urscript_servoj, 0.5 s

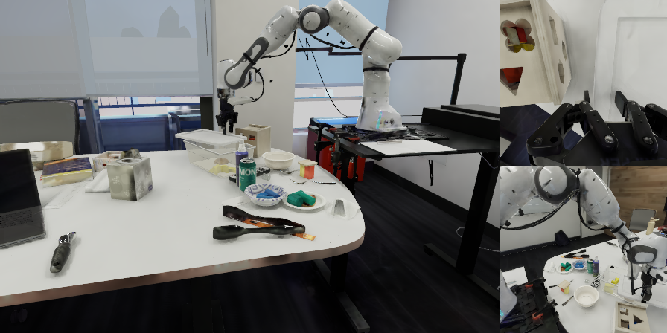R joints -12 53 -14 -89 15 139 19, 630 -283 135, -2 0 -100, 80 61 -1, 44. Camera 854 1323 476, -20 -93 -31, -98 21 0
servoj([-0.2160, 0.9196, -0.2444, -1.5526, 0.2614, 2.4212, 0.3352])
rq_move(126)

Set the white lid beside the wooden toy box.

servoj([-0.2356, 0.9197, -0.2244, -1.5580, 0.2727, 2.4513, 0.3149])
